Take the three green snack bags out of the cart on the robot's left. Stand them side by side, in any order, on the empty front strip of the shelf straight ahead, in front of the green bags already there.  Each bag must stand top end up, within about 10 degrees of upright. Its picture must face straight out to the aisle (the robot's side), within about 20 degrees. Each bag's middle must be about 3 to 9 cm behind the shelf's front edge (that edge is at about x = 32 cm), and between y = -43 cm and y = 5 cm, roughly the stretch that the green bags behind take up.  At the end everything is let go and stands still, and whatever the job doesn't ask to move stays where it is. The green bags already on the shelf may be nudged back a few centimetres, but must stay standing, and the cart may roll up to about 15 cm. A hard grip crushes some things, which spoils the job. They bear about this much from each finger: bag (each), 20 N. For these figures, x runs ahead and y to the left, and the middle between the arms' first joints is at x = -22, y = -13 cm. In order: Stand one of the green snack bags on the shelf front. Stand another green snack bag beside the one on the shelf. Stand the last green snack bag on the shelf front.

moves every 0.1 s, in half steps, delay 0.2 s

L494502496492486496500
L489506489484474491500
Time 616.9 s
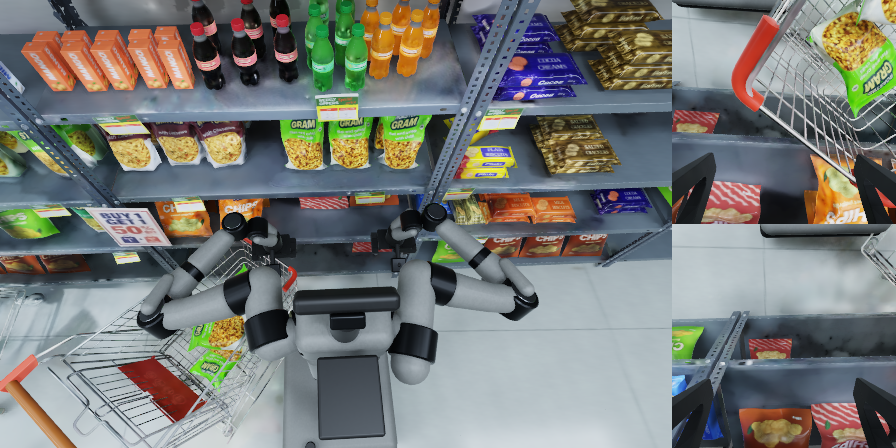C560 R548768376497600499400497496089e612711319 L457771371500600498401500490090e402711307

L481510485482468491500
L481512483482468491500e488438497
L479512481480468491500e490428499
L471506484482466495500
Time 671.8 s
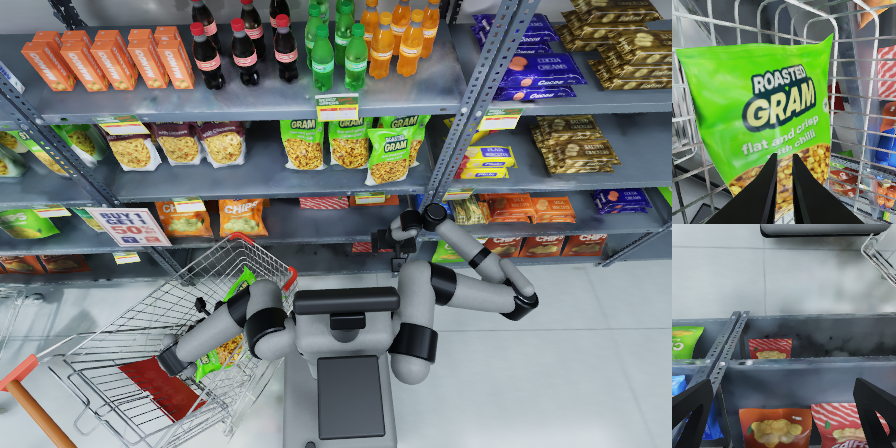C560 R548768376497600499400497496089e612711319 L409842357531558575537420547009e409732289

hold
hold
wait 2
L486500503500488500540
L472500507502476502540
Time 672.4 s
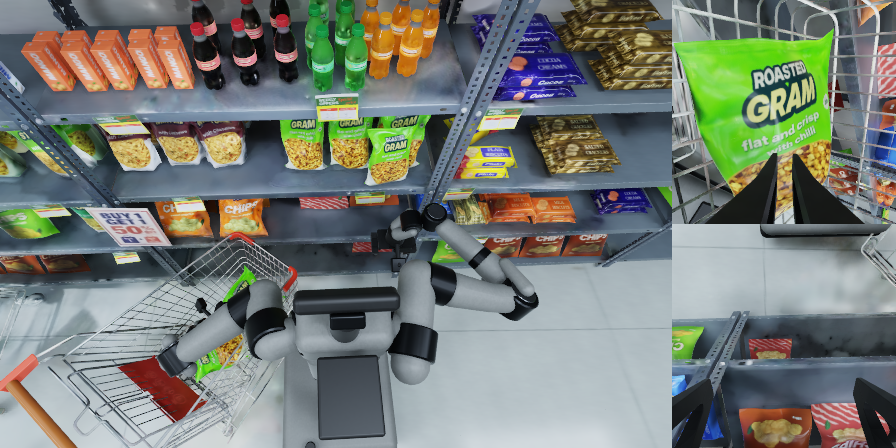C560 R548768376497600499400497496089e612711319 L409842357531558575537419547009e409732289

L462502506502470506539
L458502504502470506520
L466526506504480506508
L476548507504490504500e546564498
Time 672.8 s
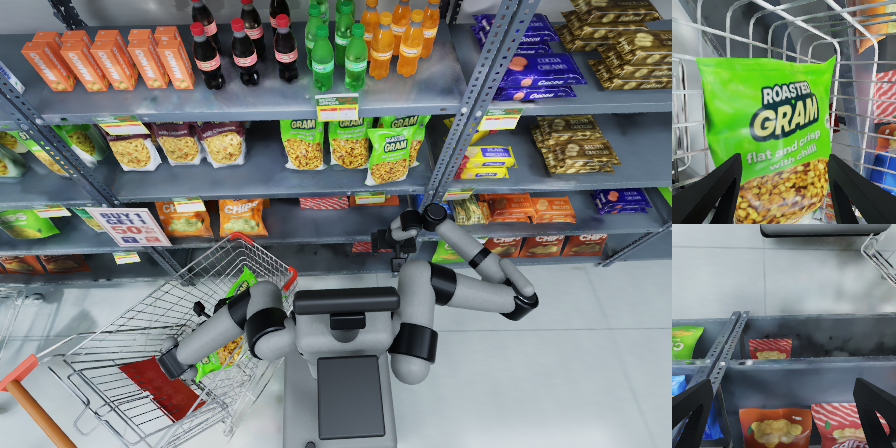C560 R548768376497600499400497496089e612711319 L405843358517557581529419551062e411735288

L494552508504494500500e552568509
L508532508504494496500
L505522512506496496500
L497518518510498499500
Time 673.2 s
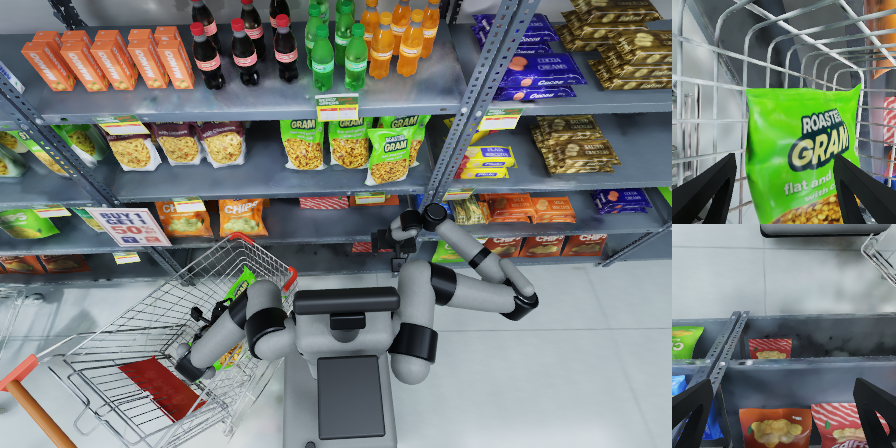C560 R548768376497600499400497496089e612711319 L402853357512556582528419552063e418743289

L495512518508498498500
L507504518508498494500
L511500521510498493500
L507500516508498494500
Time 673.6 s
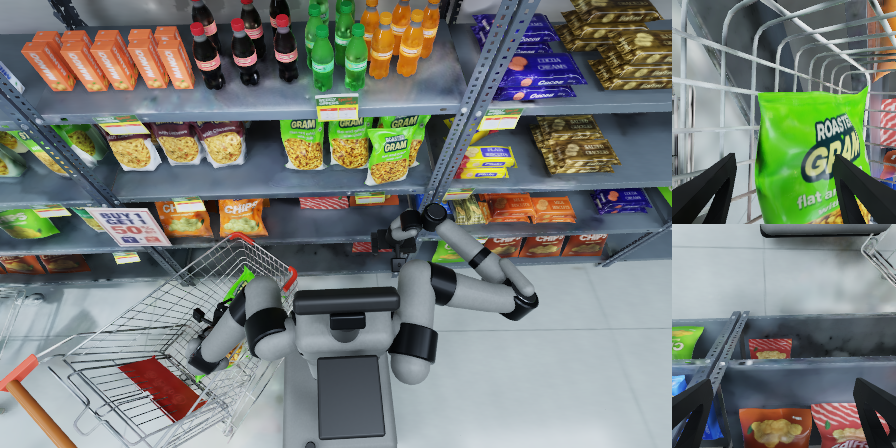C560 R548768376497600499400497496089e612711319 L401854360513551585527416547063e422748293

L511500515
L509498515502500496500
L509496516504500496500
L509500515
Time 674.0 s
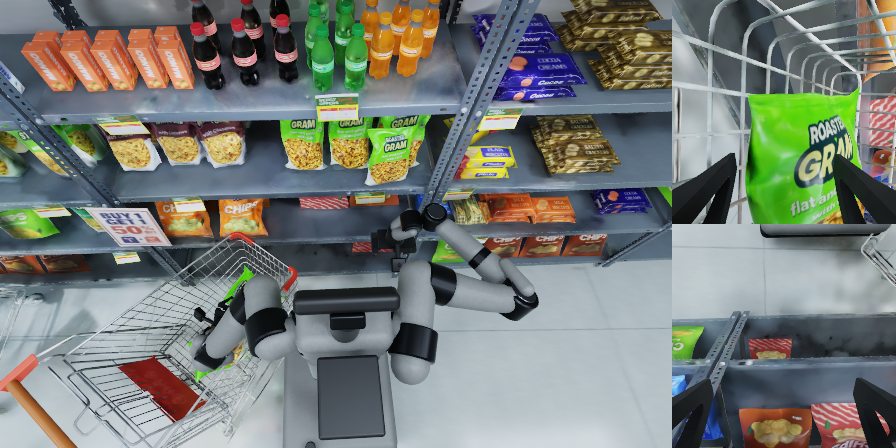C560 R548768376497600499400497496089e612711319 L402854361513548587525414544062e424749296

L509500516504498498500
L511498519
L511498517
L509498515
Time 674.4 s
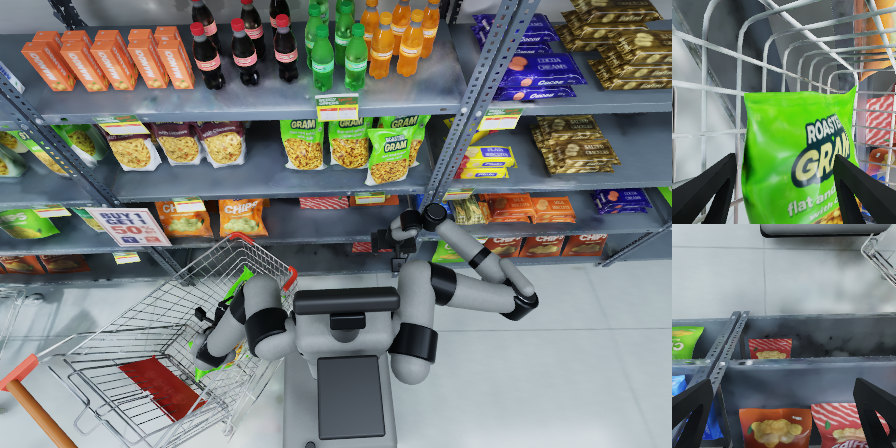C560 R548768376497600499400497496089e612711319 L402854362514546588525413542062e425750297

L502500508
L500500500500500500500
L500500500
hold
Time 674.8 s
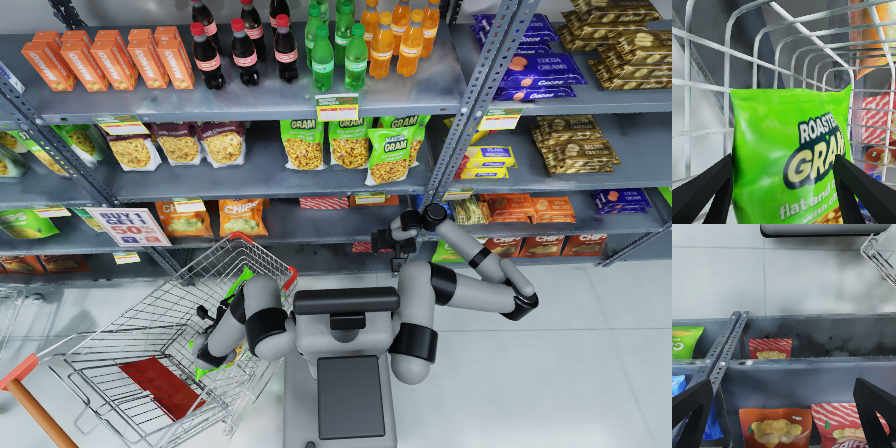C560 R548768376497600499400497496089e612711319 L404854363515545588524412541062e425750297

hold
L498498500
L498496498
L498496500
L494498498
L496500502
L498500508
L498500506
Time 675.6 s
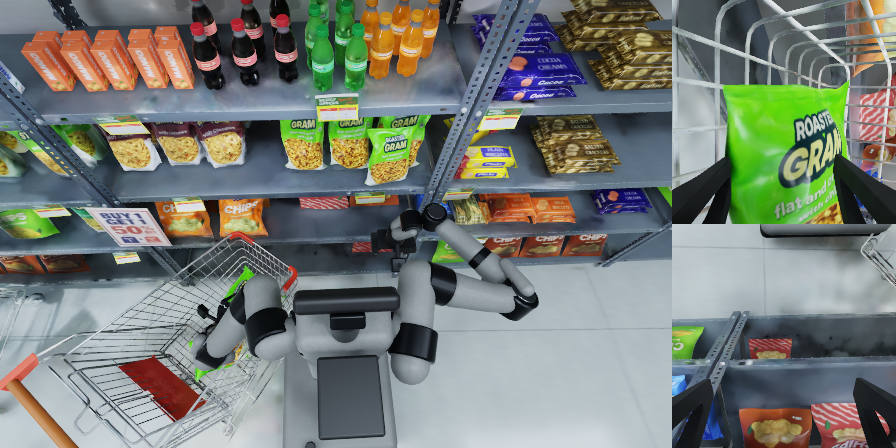C560 R548768376497600499400497496089e612711319 L405853364516545588524412540063e425749296

L500500506
L502502508
L501502512
L501502512
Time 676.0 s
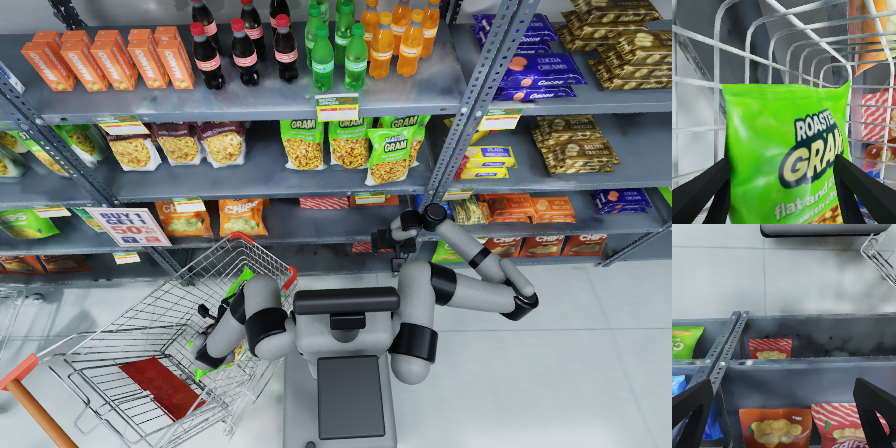C560 R548768376497600499400497496089e612711319 L405853364516545588524412541063e425749296

L500500508
L500500506
L500500506
L500500506
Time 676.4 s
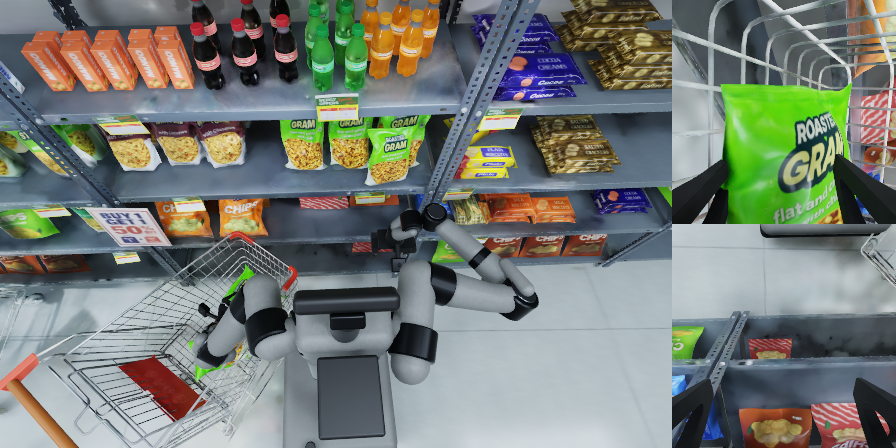C560 R548768376497600499400497496089e612711319 L405853365515545588524412541063e425749297

L500500506
L500500506
L500500506
L500500506
L500500506
L500500504
L500500504
L502500504
L500500504
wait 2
L500494504500496500500
L500486506500494498500
L500478502506496494500
L490478493512498495500
L492474498518498491500
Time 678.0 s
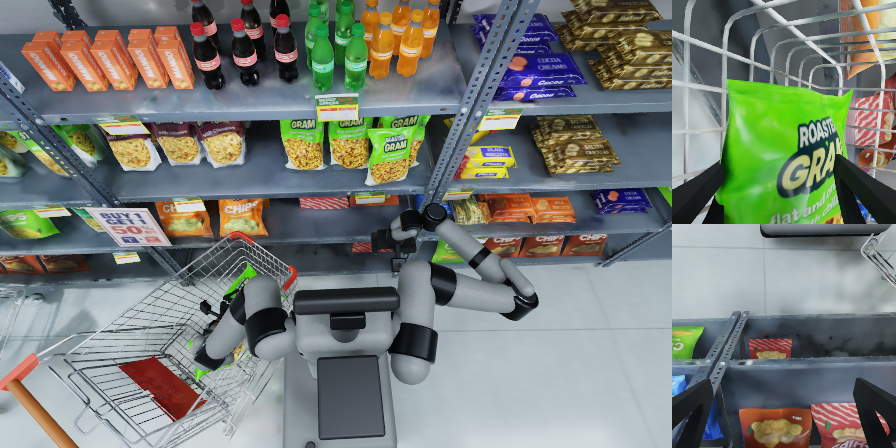C560 R548768376497600499400497496089e612711319 L407851367515543589522411540063e424749295

L494472504521498489500
L499478514514498493500
L507486518508500494500
L505488522508500496500
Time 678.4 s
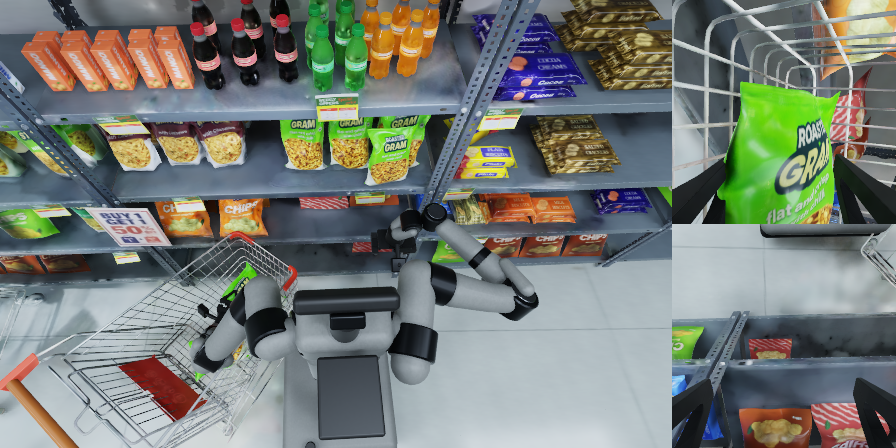C560 R548768376497600499400497496089e612711319 L406847366517532593516406530063e424749294

L503490520506498498500
L501492518
L503494518
L499494518
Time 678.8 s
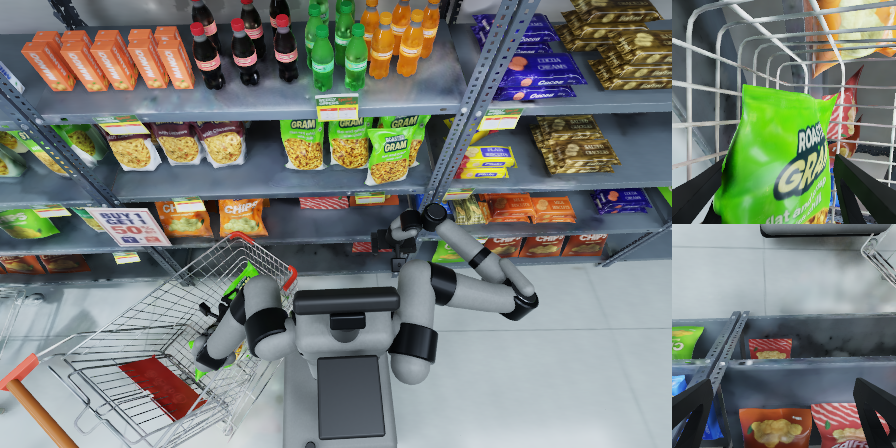C560 R548768376497600499400497496089e612711319 L408846368518529594514405527063e425750295

L499494520
L499494518
L499494516
L497496512
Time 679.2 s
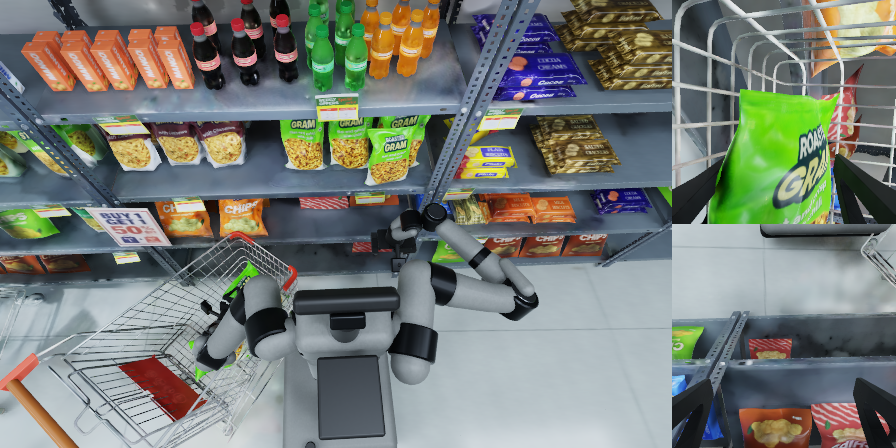C560 R548768376497600499400497496089e612711319 L409846370518529594515405527063e425750296

L497496510
L497496510
L496496508
L498498506
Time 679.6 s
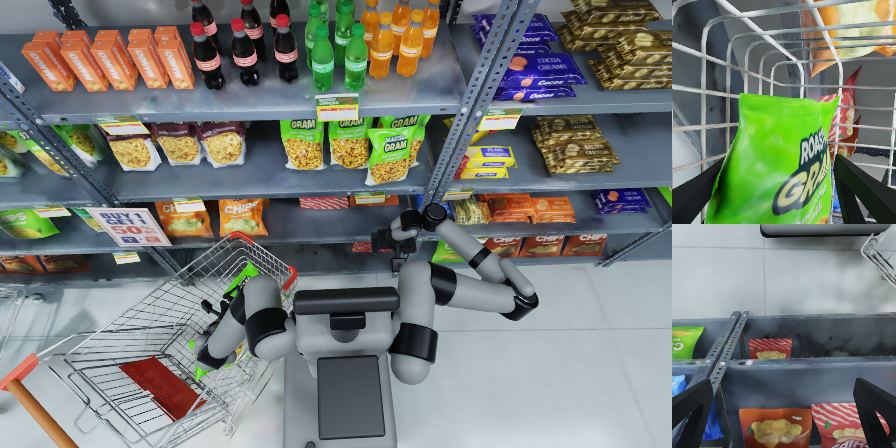C560 R548768376497600499400497496089e612711319 L409846370518529594514405527063e425750296

L498496506
L498498504
hold
hold
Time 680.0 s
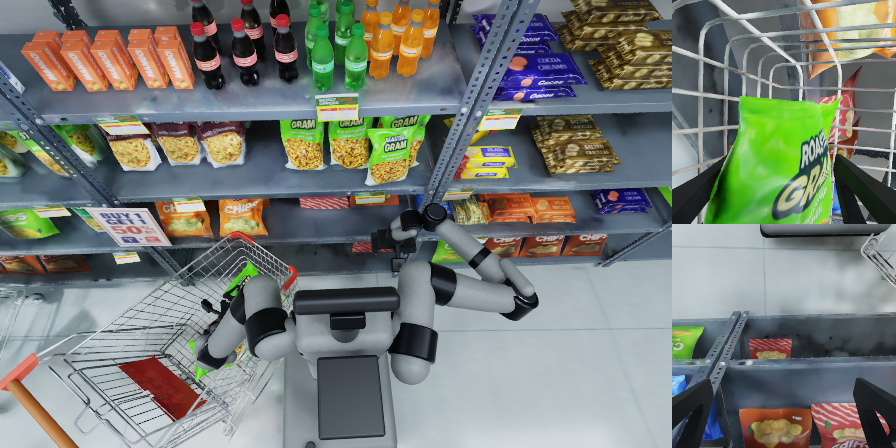C560 R548768376497600499400497496089e612711319 L409846371517529594514405527063e425750296

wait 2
L504500504500504504500
L508502506502506508500
L510502509502506508500
L512504507502506506500
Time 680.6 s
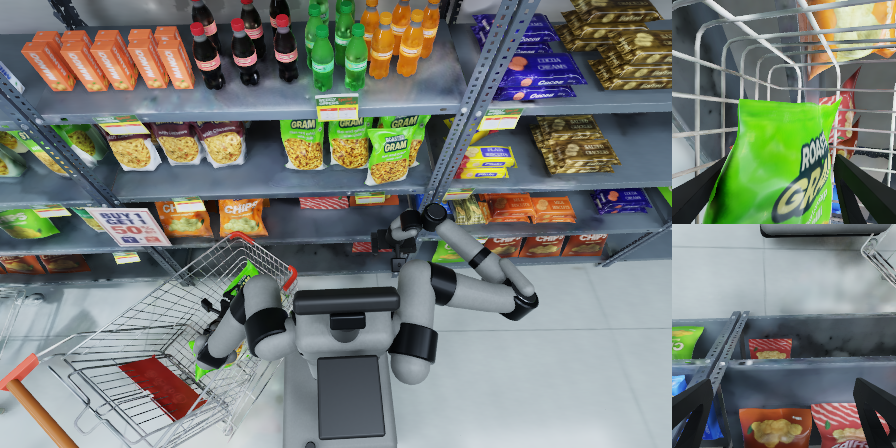C560 R548768376497600499400497496089e612711319 L409846372518529594517405526063e425750297

L514504505502506506500
L516502507502504506500
L516504505502506506500
L514506501500506502500
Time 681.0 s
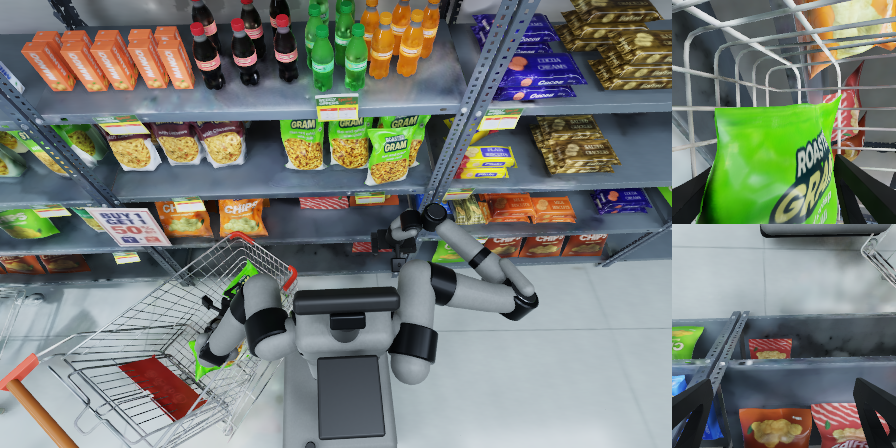C560 R548768376497600499400497496089e612711319 L409845374518528594523406524063e426750298

L510504497
L508502496
L506504494
L506504494
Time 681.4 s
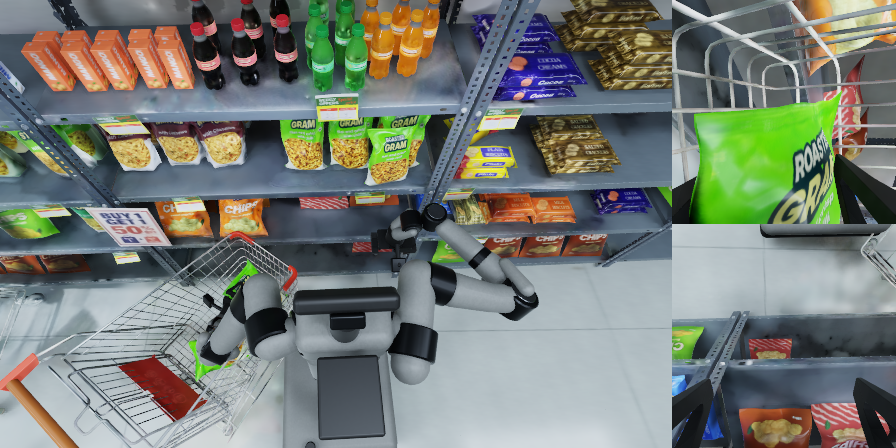C560 R548768376497600499400497496089e612711319 L410846375519528594524406524063e427751299

L506502496
L506502496
L502502496
hold
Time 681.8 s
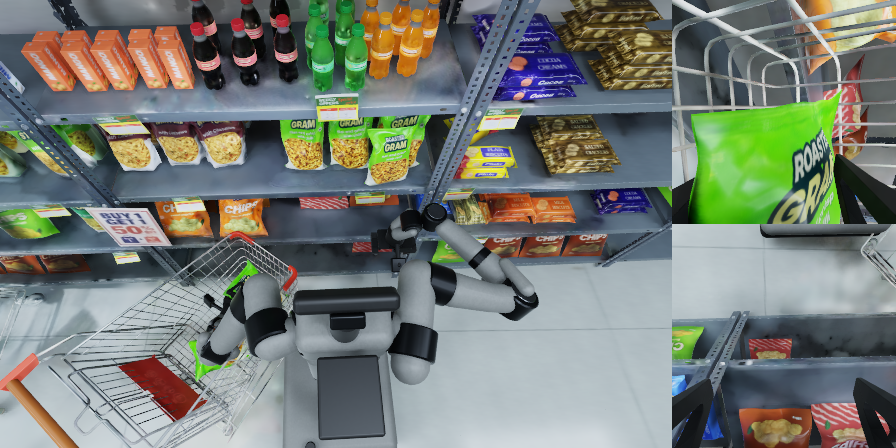C560 R548768376497600499400497496089e612711319 L411846374520529594524406524063e426751299

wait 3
L500498498500500500495
L500496496500500500495
L496492496500500500492
L494490496498498502492
L490488493498498504492
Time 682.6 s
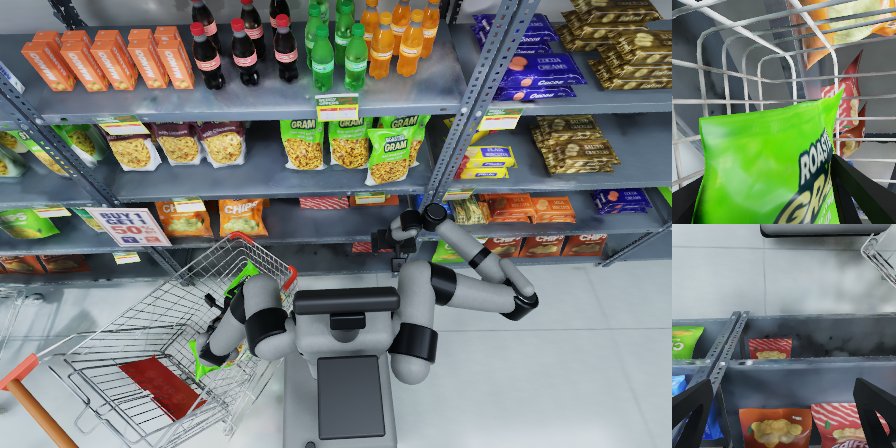C560 R548768376497600499400497496089e612711319 L412845374522528594524405522056e425750297

L491484489500500504492
L487478485501502512492
L483474483503502518492
L487486485499502512492
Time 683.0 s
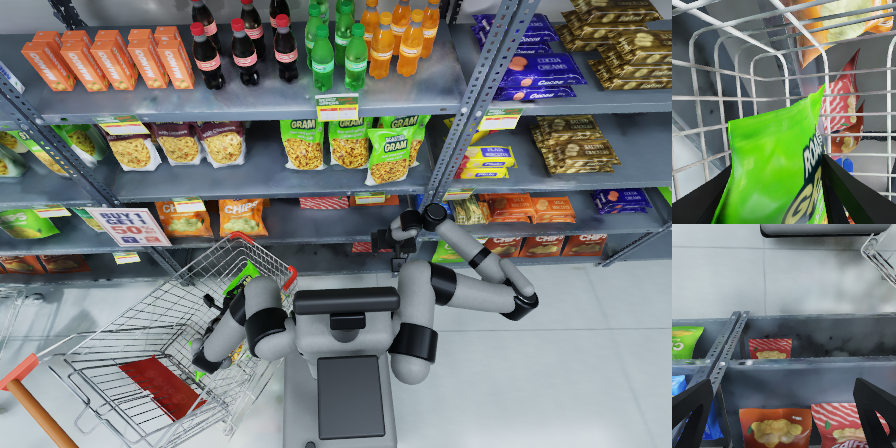C560 R548768376497600499400497496089e612711319 L412841373521527594528406521042e422748292

L491500487498500504492
L492502496498498500492
L494500500498498500492
L494500502500498500492
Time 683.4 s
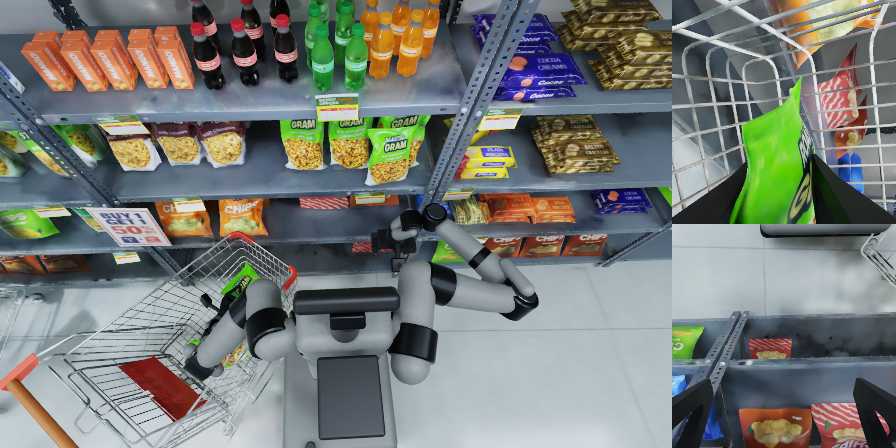C560 R548768376497600499400497496089e612711319 L411840371521528594533408520030e420745288

L494500500500498500492
L496500500500498500492
L498500502500498500492
L498498502500498500492
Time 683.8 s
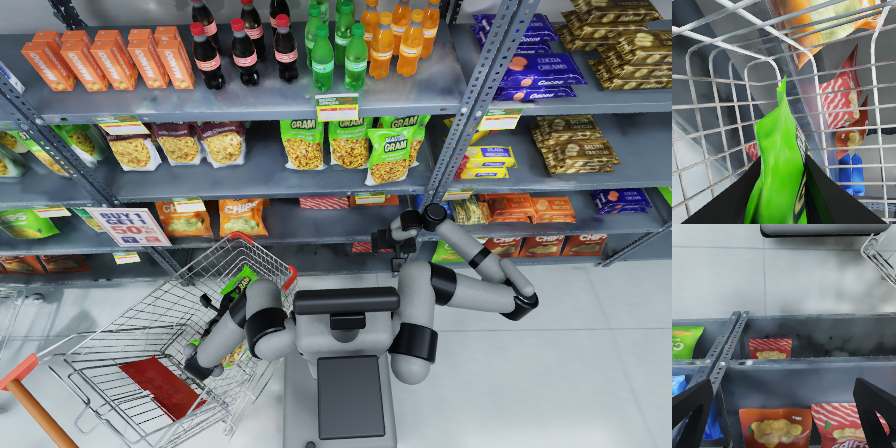C560 R548768376497600499400497496089e612711319 L410840371521528594533408521021e420745288

L500500502500500500492
L500498502500500500492
L500500500500500502495
L500500498500500502506
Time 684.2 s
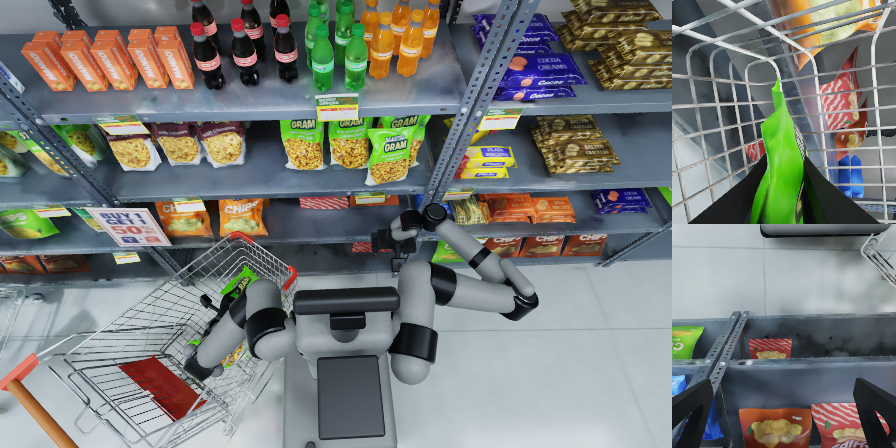C560 R548768376497600499400497496089e612711319 L410840371520528594532408521019e420745288

hold
hold
hold
hold
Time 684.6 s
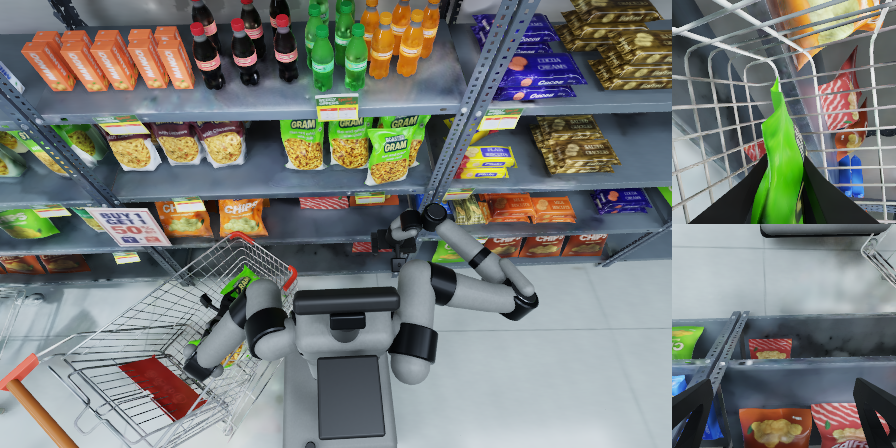C560 R548768376497600499400497496089e612711319 L410839371520528594533408521019e418744287

L499482490503510512500
L497462482507520526500
L495448478506526532500
L499446476506526530500
L505456482507522522500
L505466486507516516500
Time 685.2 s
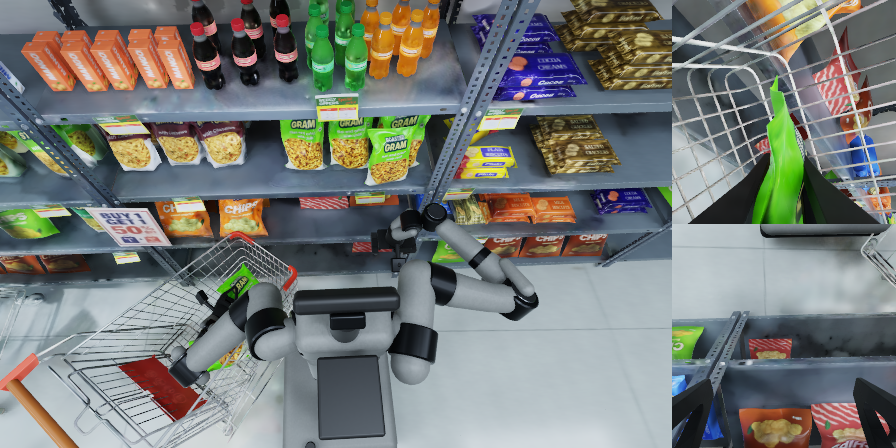C560 R548768376497600499400497496089e612711319 L409830368528528592553416509019e413737284

L505468490507516512500
L506466492507516512500
L502460496509516513500
L504456498509518511500
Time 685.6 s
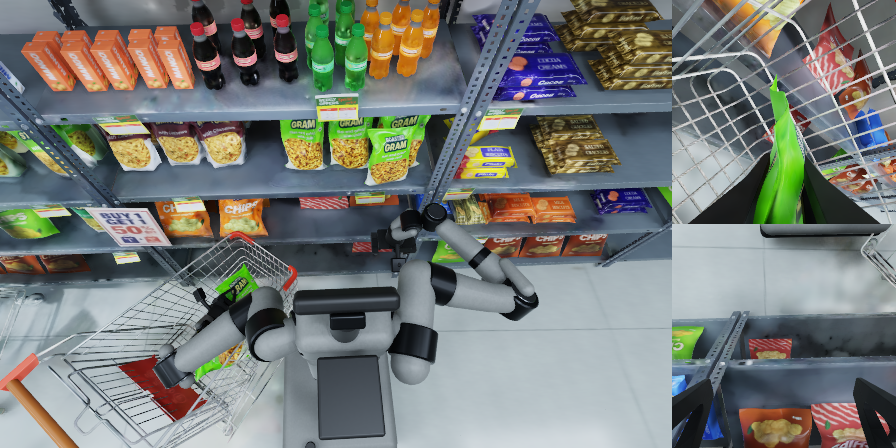C560 R548768376497600499400497496089e612711319 L410824365534528590563422501019e408730283

L502454498509518511500
L502452498509518511500
L500470500506512506500
L500490500
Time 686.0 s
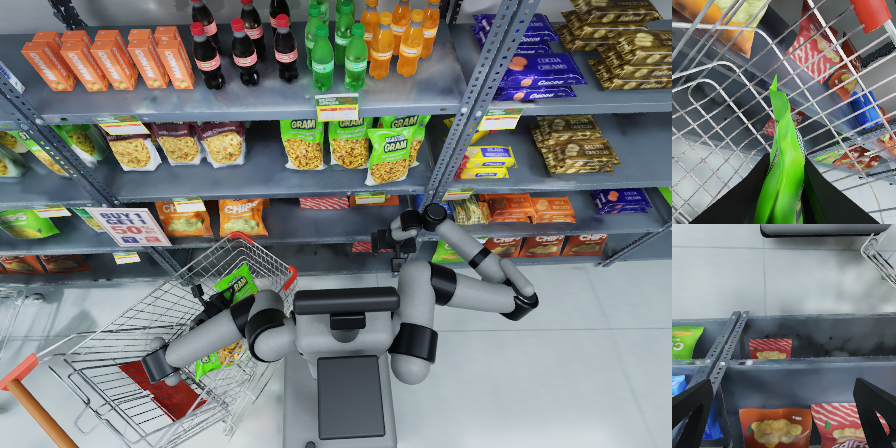C560 R548768376497600499400497496089e612711319 L410815364543526587568428488019e404723285

L504498500
L504498500
L504498502
L504498502
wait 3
